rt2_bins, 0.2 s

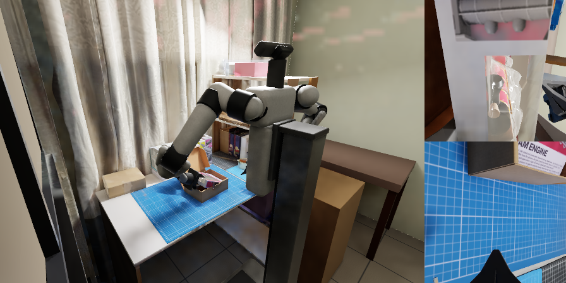R 250 -170 88, 63 45 -63, 70 0 71, 0. L 338 64 96, 3 -89 -46, 1 -46 89, 41. Camera -440 664 679, 71 -62 -34, -66 -76 0

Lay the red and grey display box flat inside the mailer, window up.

0 128 128 128 128 128 128 255 128 126 133 128 127 127 72
